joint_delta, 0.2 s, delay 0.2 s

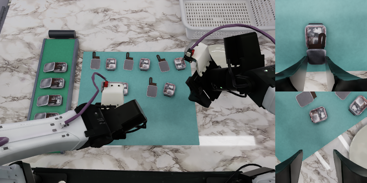R joints 15 77 51 -33 -24 -34, 277 -170 110, 34 53 -78, 83 -55 -1, 59. L joints -62 89 48 -35 -25 -60, 175 76 35, 48 1 -88, 2 -100 0, 34. Camera 7 3 704, 40 0 -92, 2 -100 1

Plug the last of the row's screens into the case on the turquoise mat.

R500500500500500500501 L501512486522505499489
